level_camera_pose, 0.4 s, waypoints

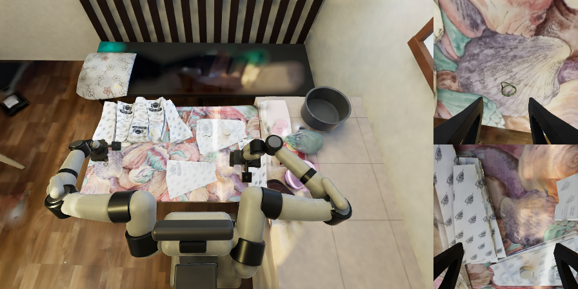R 140 958 342, -1 100 -1, -100 -1 3, 89. L -551 1070 421, 1 100 0, 20 -1 -98, 44. Camera 1143, 2 91 42, 100 -2 0
R535739336499600499400499503089 L362767355501600500520499402044

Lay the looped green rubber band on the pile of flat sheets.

L353776352500600499522499402045
